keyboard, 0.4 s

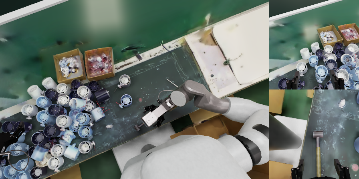R 77 926 81, -41 87 -29, -58 0 82, 70. L -449 699 35, -4 58 81, 100 4 3, 70. Camera 983, 0 97 23, 100 0 0

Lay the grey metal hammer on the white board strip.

R> a5 f8 s2 x41
